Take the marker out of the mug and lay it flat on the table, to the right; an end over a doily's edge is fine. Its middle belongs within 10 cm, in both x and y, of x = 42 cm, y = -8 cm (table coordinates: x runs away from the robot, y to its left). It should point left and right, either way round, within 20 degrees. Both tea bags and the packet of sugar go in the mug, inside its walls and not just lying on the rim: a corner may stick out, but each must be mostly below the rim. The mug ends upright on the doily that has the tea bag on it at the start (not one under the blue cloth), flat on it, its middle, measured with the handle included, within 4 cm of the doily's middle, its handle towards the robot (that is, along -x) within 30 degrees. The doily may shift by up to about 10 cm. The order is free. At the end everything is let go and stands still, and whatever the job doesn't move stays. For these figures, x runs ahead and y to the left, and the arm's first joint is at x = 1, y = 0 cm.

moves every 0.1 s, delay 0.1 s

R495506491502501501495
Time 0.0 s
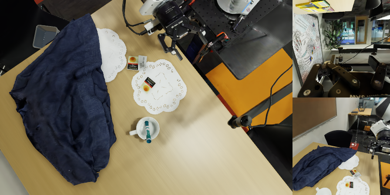C581 R538686314553506416584494553087e574590394

R490512483505501501495
R483519472508502502487
R477523463510503503491
R475524459510503503493
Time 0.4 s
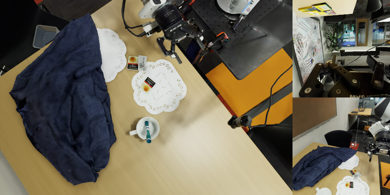C581 R536690311552510415585493552077e573591393

R474525458510503503490
R473526458510503502490
R471527459510504502491
R471528459510505502489
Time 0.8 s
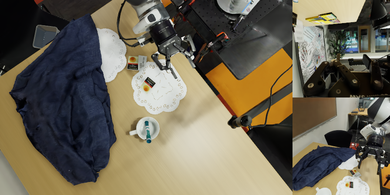C581 R530697300549521415587492548063e569592389

R471529458511505503489
R471529458511505503489
R472529458511505503493
R471529458510505503500
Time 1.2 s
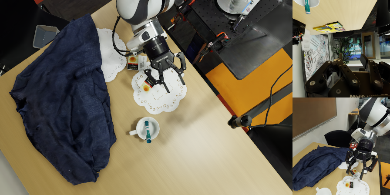C581 R523705289545531416589490544052e564595383

R471531459510506503500
R472532459510506503500
R472534459510506503500
R472534459510507504500
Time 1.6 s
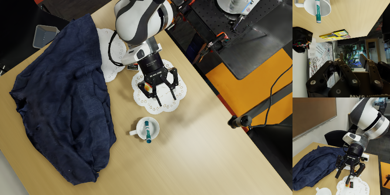C581 R517713279539542418592489539049e559598377

R472535460510507504500
R473536460509507505500
R473537461509507505500
R474538462509508505500
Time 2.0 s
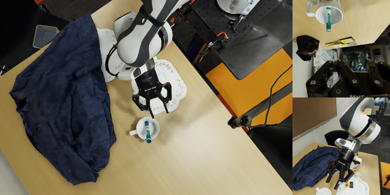C581 R511723269533551421594491533049e555603370

R474539462510508505500
R475537463509508505500
R479528470507506504500
R483526475506507504500
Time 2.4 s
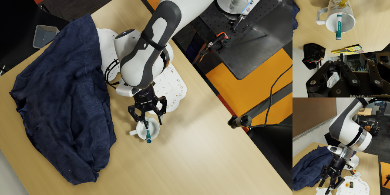C581 R506733260525560424596493527049e552609363

R485524480506507504500
R487523483506507504500
R490520484506506503500
R491518485505506503500
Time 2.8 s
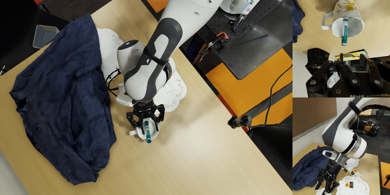C581 R503739256519566427597496522049e550614357

R491515487504505502500
R492511490503505502500
R492510491502505502500
R493510492503505502500
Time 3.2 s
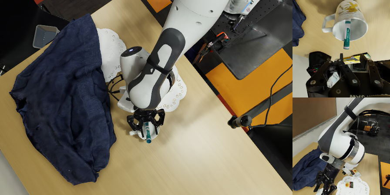C581 R502743253516569429598497519049e550616354

R494511492503505502500
R495511492503505502500
R495509493502504502500
R495507494502503501500
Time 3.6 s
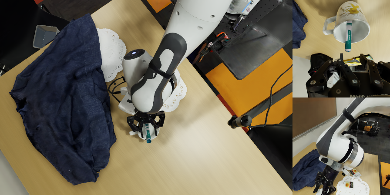C581 R502745252513571431599498517049e551617353

R494504495
R494503496
R494503496
R495503497
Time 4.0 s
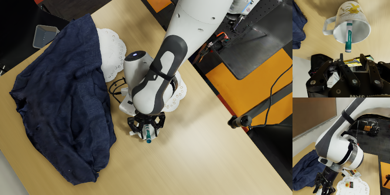C581 R502746252512571431599498516049e551618352

R496503497
R498503498
R499502499
hold
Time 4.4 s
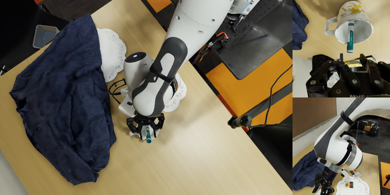C581 R501747251511572431599498514049e551619351

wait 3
R502506494499499501500
R504514487
R504522484
R504528483
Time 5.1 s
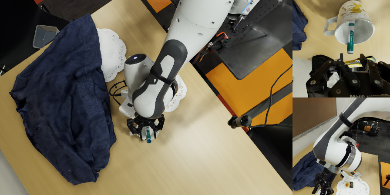C581 R501748249511572431599498514049e550620350

R502523487
R500516491
R498507494498499502491
R498501495498499502491
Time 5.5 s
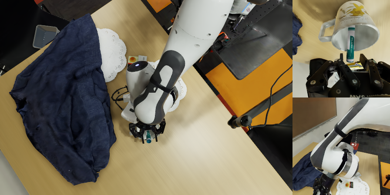C581 R503755247512573432599498515048e549625347

R498498496498499502488
R499498497498499502495
R500499498499499502490
R501500498499500501494
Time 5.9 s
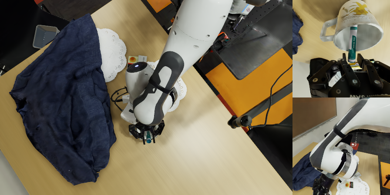C581 R502755246511572432599499515035e549626346

R501500499499500501465
R500500499499500500470
R499500500500500500472
R499500501500500500480
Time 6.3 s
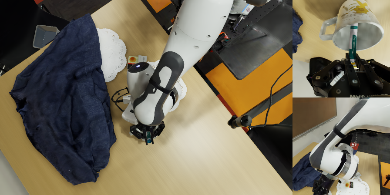C581 R502755245510572431599500515020e549626346

R499500501500500500480
R499500501500500500480
hold
hold
hold
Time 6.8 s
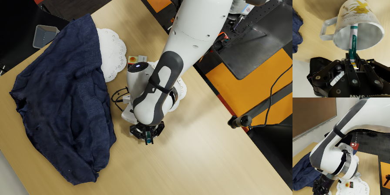C581 R502755245510572431599500515020e549626346

hold
R501491499
R501482498
R501467498
R502453498
R504440500
R507434503
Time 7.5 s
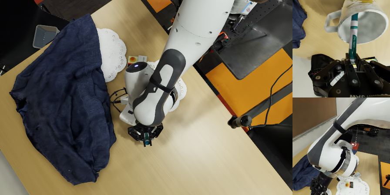C581 R500749243509571430599502515020e550623348

R512444508502500498490
R514456511502500497490
R515474513503499496490
R514487513503499496490
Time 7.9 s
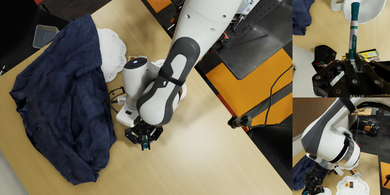C581 R499733241508570429599504514020e554616352

R514495512503499496490
R513497511502499496490
R513496509502499496490
R512495508502499497490
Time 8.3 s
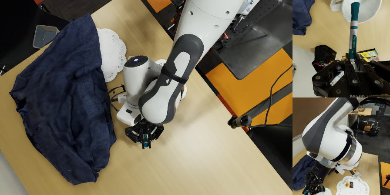C581 R499732243508571430599503514020e555614353

R510494507501499497490
R508494505
R505496504
R502499502
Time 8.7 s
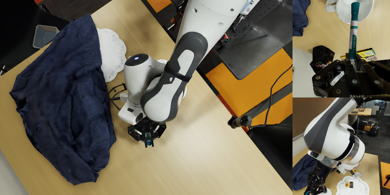C581 R502731244510572431599500515020e556613353

hold
R499502499
R498502498
R498501498
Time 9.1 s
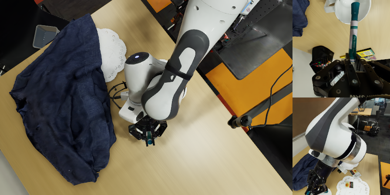C581 R503730245511572431599500515020e557612354

R498501498
R498501498
R498501498
R498501498
R498501498
R499502510502499502490
R500503522504498503490
R502504537506497504490
R504504548507497505490
R507501555508497506490
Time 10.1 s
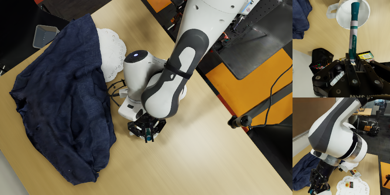C581 R502733250511574434599501517020e557611355

R508497543506497505490
R508497544506497506490
R508498546507496507490
R507502553508496507490
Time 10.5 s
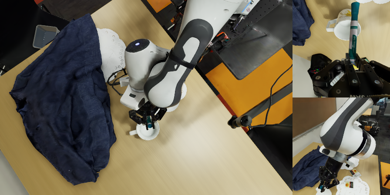C581 R503734261510579439598502520020e560607359

R506501544507497507490
R505501545507497507490
R506503546508496508490
R506505551509495508490
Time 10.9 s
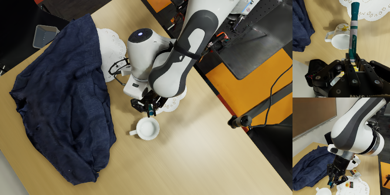C581 R504736273509583446597504523020e562604362

R505502541507496507490
R505503542507496507490
R505504544507495508490
R505507550509494509490
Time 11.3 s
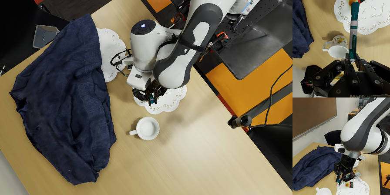C581 R505739285508588453596506528020e564601365

R504504540507496507490
R505505540507495507490
R504507541508495508490
R504510546509494509490
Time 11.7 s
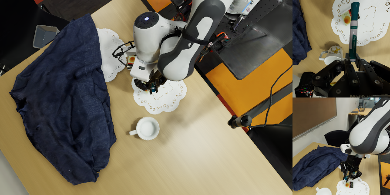C581 R506743297507591460594507532020e565600367

R504506537507495507490
R504507538508495507490
R503509539508494507490
R503512544510494508490
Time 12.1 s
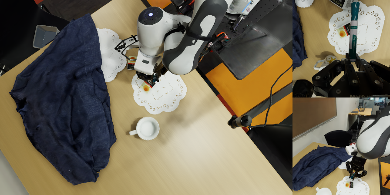C581 R507747308505595468592508538020e566599368

R503508535507495507490
R503509535508495507490
R503511537508494507490
R502515542510493507490
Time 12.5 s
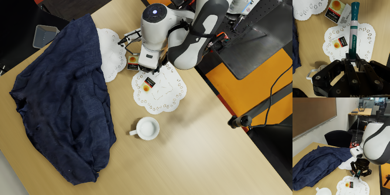C581 R508752319503597477590507543020e566599369

R502511533508495506490
R501514534508495506490
R500516535509495507490
R500520541511494507490
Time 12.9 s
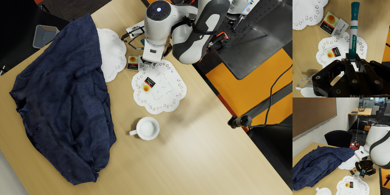C581 R510756329501599486587506549020e565599368

R499516532509495506490
R499518533509495506490
R499519534509495506490
R499522538510494506490
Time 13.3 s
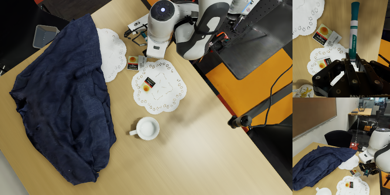C581 R511762340499600495584504554020e564601365

R498518531509495505490
R497521524508495505490
R496522516507495505490
R496523512506495505490
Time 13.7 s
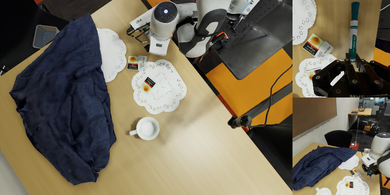C581 R512768349497600504582500557020e562604361

R495522509505495505490
R494519506504496504490
R493513501502496504490
R492511499501497503490
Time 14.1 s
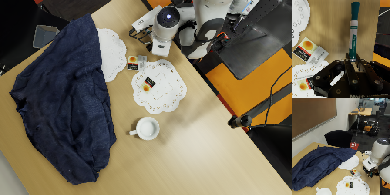C581 R513774353495599509581498559020e560609356

R492510497501497503490
R492510496501497503490
R491510497500498503490
R492510496500498503490
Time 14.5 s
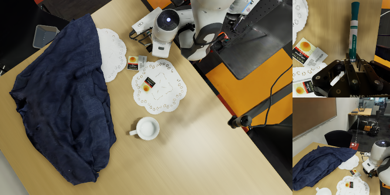C581 R513776353495599511580497560020e558611354

R493510497500498503490
R493508497499498503490
R493506497499499503490
R493503497499499503520
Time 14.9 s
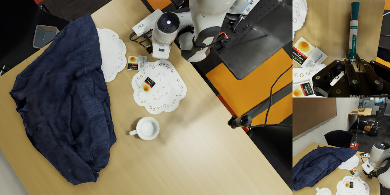C581 R513779353495599512579497561020e557613352

R492502497499499503520
R492501497499499503520
R493501497499499503513
R495501498
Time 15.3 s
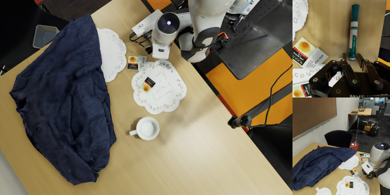C581 R512779353493599511579498561037e556614352

R497501499
hold
hold
hold
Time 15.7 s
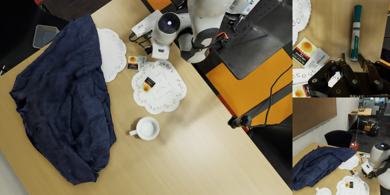C581 R511779352492599511579500561040e556615352

hold
hold
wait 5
R500487500500498499500
R500474500501495499500
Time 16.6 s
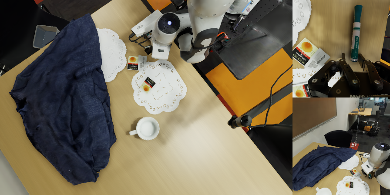C581 R511779352492599511579500561040e556614352

R496464497502488497500
R496459491502481495500
R494466487502477493490
R492477486503475493490
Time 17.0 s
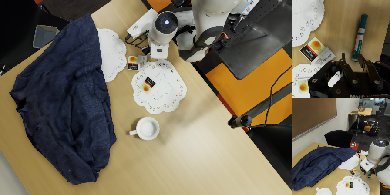C581 R506773351490599512571498571038e562611351

R488486488504474492492
R484493488505473492500
R482496488506473492500
R480498488507473492500
